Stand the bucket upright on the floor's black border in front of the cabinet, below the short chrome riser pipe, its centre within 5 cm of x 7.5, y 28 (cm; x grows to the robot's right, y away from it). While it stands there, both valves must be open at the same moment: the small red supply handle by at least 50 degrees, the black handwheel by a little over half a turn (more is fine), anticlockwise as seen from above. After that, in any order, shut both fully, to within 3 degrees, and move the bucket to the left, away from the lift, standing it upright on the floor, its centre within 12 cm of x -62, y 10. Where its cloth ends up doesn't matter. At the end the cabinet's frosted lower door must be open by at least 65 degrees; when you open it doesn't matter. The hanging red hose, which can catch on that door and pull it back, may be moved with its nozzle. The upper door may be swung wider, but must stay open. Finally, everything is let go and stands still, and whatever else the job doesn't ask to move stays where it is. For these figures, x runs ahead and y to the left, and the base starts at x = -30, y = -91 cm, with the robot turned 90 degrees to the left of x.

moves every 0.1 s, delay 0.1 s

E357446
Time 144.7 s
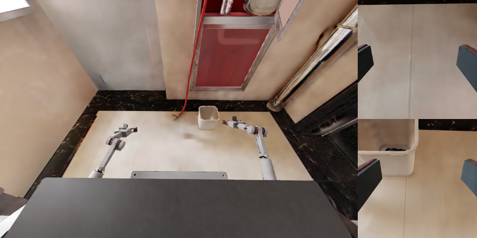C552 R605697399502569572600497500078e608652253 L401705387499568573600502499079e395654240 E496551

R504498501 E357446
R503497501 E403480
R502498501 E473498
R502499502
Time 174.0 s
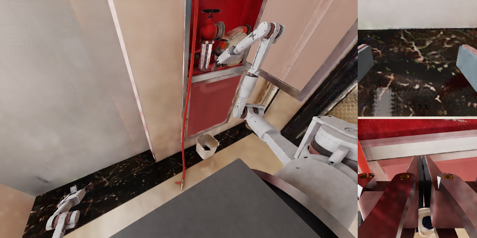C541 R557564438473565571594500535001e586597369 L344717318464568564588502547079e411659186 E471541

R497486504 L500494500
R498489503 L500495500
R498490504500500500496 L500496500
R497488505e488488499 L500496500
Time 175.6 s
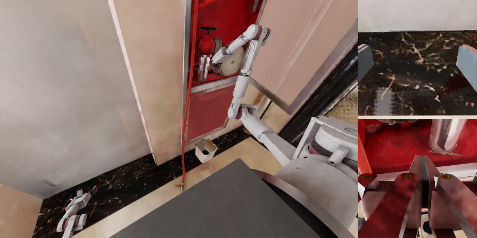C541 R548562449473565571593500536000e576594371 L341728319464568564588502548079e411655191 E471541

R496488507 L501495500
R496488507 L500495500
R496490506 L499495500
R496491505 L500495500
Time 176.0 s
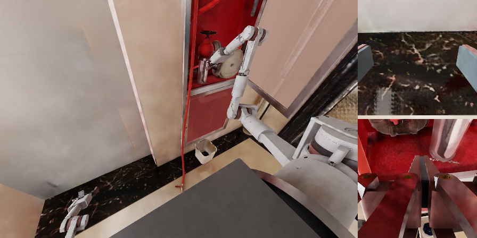C542 R547564452474565572594500534000e575595369 L340734321465568565589502546079e408657193 E471541

R497491505 L500496500
R497492505 L500496500
R497493504 L500496500
R497494504 L500497500
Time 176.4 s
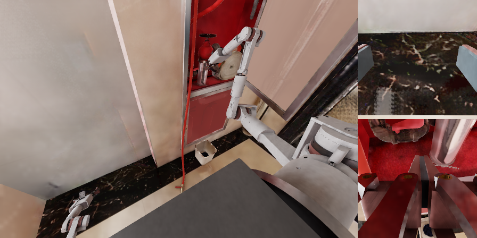C541 R547564454474565572594500534000e575594370 L341736321465568564589502546079e410656194 E471541

R498494504 L500497500
R498494503 L500497500
R497495502 L500498500
R498495502 L500497500
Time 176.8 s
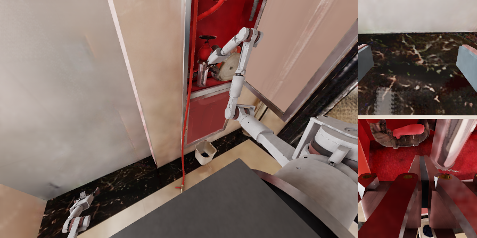C542 R546571452474565572594500535000e573601366 L342744316464568564588502547079e411662191 E471541

R498496502 L500498500
R498496503 L500497500
R498496503 L500498500
R498495502 L500498500
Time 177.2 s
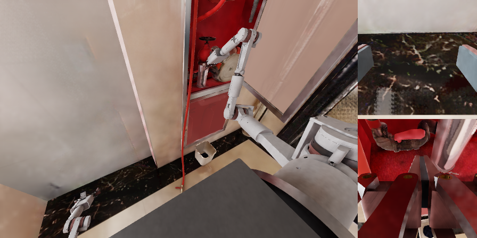C541 R546564458474565572594500535000e572593371 L342737322464568564588502547079e412654197 E471541

R498496502 L500498501
R499495502 L500497500
R498496502 L500498500
R498495502 L500497500
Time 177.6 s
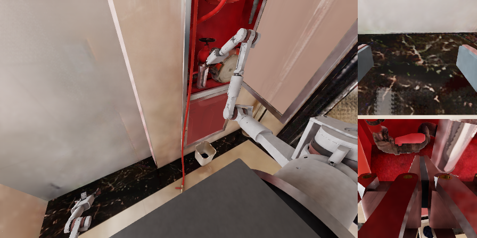C541 R546563458473565571594500535000e572592370 L343737319464568564588502547079e414653196 E471541

R498496502 L500498500
R499497502 L500498500
hold
hold
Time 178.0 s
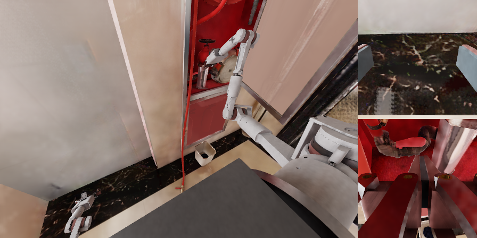C541 R545563459473564572594500535000e571591370 L343738319464568564588502547079e414652196 E471541

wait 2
R494502514
R489503528
R492502518
R492502518
R488504528
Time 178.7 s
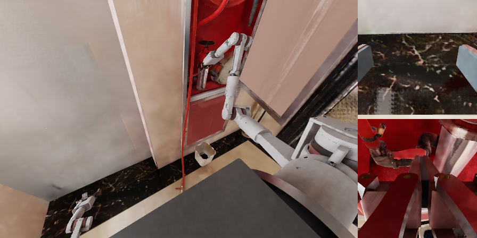C542 R541573470473564572594500534000e568598372 L340746323464568564588502547079e411658200 E471541

R491503518
R492502518 L501502500
R489504528 L500504500
R491502518 L501503500
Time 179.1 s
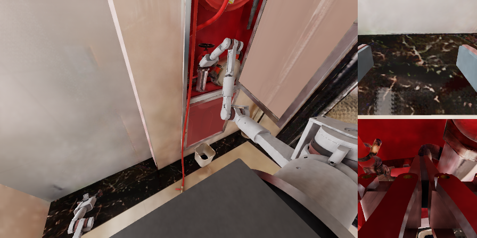C541 R535577479473564572594500535000e565595371 L340748320464568564588502547079e412655201 E471541

R491501518 L501502500
R488503528 L501505500
R491502518 L502505499
R496509505 L502504501
